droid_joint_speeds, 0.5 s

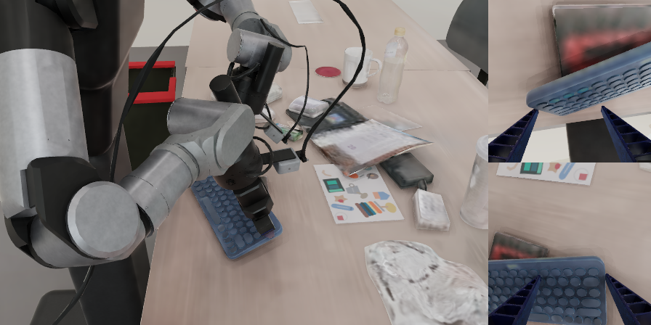R joints -19 -46 44 -128 -29 73 -44, 289 -103 52, 35 30 -89, 31 -93 -19, 89. L joints -58 43 -72 -104 79 77 19, 204 70 47, -29 -13 -95, 1 -99 13, 89. Camera 233 -767 647, 2 82 -57, 100 -4 -1

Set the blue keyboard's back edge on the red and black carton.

[0.41, 0.29, 0.23, -0.25, 0.88, 0.18, 0.48, 0.18, -0.02, 0.11, -0.02, -0.10, -0.13, 0.10, 0.48, 0.16]
